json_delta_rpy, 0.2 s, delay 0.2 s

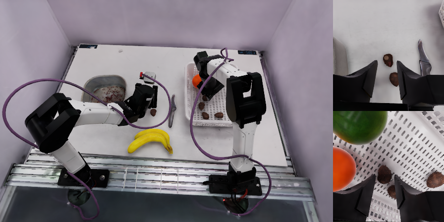R 412 -215 39, 23 -34 -91, -80 -59 2, 40. L 360 63 90, 90 -11 -43, -13 -99 -2, 43. Camera -164 -49 821, 52 3 -85, 5 -100 -1

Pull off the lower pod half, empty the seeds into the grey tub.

{"right": {"grip": 0.46}}
